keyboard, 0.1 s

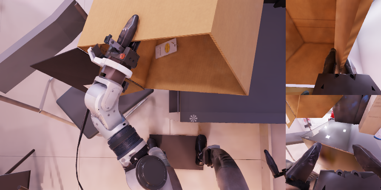R 429 746 -117, -33 25 91, 94 0 34, 79. L -25 423 186, 43 0 90, -54 -80 25, 4. Camera 846, -3 100 9, 100 3 0

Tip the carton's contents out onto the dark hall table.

L> x4
